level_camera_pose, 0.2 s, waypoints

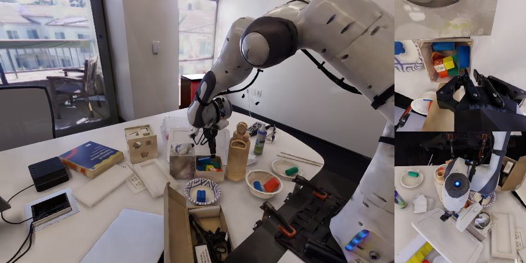R 101 572 850, 14 99 0, 0 0 100, 23. Camera 641, 2 46 89, 100 -4 0
R525643463514599500500500600023

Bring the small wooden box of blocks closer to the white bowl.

R525648464513599500497500600022
